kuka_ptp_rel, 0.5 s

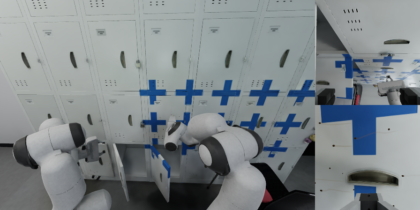R joints 22 -1 -1 -130 -134 142 100, 595 -111 383, 98 -8 -17, 17 -1 99, 0. L joints 33 5 5 -141 -81 93 102, 455 399 282, 52 -84 -14, 7 -12 99, 78. Camera -294 -50 1015, 89 5 -45, 5 -100 -1

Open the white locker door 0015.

R: PTP_REL {A1 -0.63, A2 3.63, A3 -0.44, A4 4.68, A5 -0.86, A6 1.45, A7 0.30}
L: PTP_REL {A1 0.03, A2 0.16, A3 0.04, A4 0.13, A5 0.05, A6 -0.08, A7 -0.14}
L: GRIP(77.9)
